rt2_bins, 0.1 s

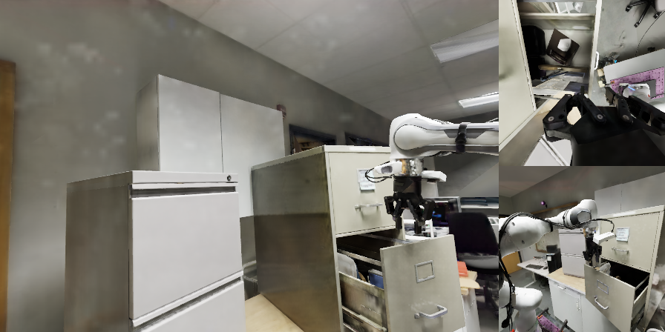R 303 -339 475, 9 -4 -99, -94 31 -10, 51. Camera 70 536 620, 73 -68 10, -68 -73 -5

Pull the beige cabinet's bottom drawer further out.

0 129 128 119 128 128 128 108
